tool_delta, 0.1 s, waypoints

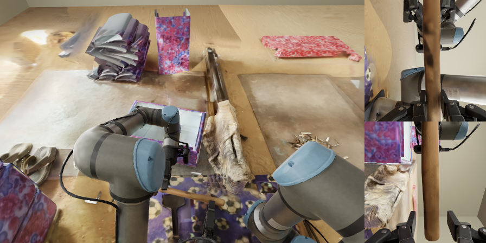R 104 705 241, 23 -1 97, -2 -100 -1, 50. L -67 708 309, -6 0 -100, 0 -100 0, 24. Camera 1005, 0 73 68, 100 0 0

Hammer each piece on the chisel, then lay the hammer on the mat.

R500500506500501500499 L500501500499500500476
